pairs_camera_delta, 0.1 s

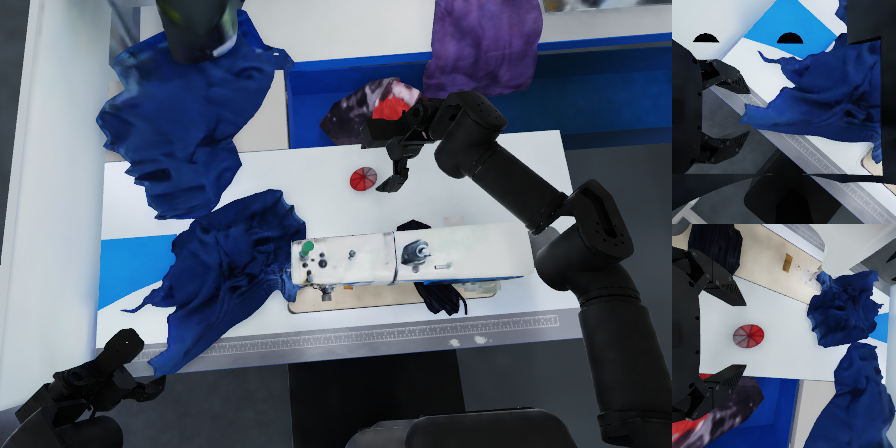R 82 -129 943, -40 35 85, -29 -92 25, 108. L -410 313 840, 4 17 99, 71 68 -14, 74. Camera 948, 1 -21 -98

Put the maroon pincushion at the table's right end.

R: position x=-7 y=+0 z=+1 rotation rx=+3.4 ry=+1.8 rz=-6.0 grip=+1 | L: position x=+0 y=+0 z=+0 rotation rx=+0.0 ry=+0.0 rz=-0.1
